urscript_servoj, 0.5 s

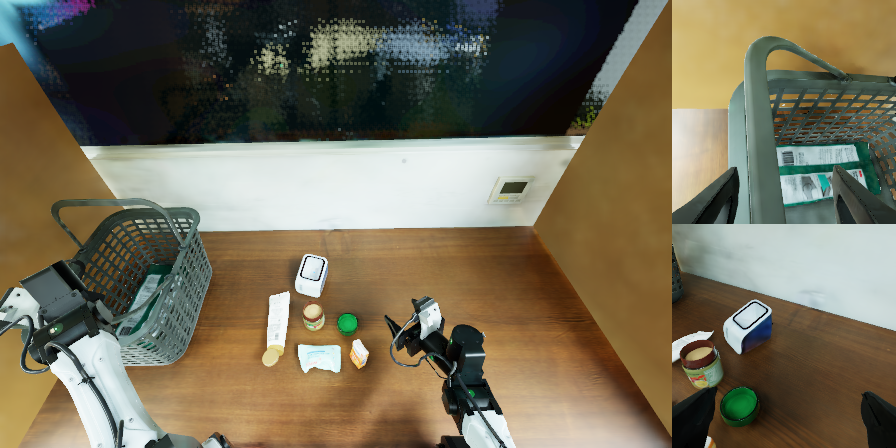R joints 0 46 18 13 -30 -7, 296 -161 209, 83 51 -22, 52 -85 -1, 79. L joints 44 74 83 -45 -22 -35, 220 554 348, 28 78 -55, 95 -14 28, 56. Camera -48 -7 894, 69 1 -73, 0 -100 -2
servoj([-0.0064, 0.8084, 0.3084, 0.2340, -0.5239, -0.1264]) # right
rq_move(55) # right
servoj([0.7680, 1.2959, 1.4432, -0.7805, -0.3762, -0.6073]) # left
rq_move(114) # left

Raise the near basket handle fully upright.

rq_move(51) # right
servoj([0.9867, 1.0610, 1.0255, -0.3305, 0.1963, -0.7997]) # left
